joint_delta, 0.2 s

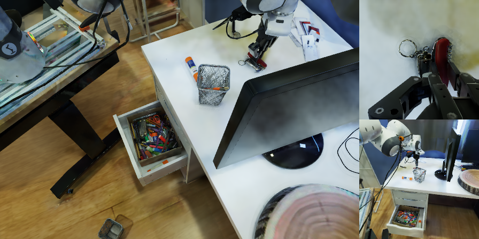R joints 37 81 29 -42 -33 117 70, 519 592 27, 0 0 -100, 20 98 0, 20. Camera 692 -46 666, -30 35 -89, 75 66 0

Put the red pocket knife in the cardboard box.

R495493500485500506503480
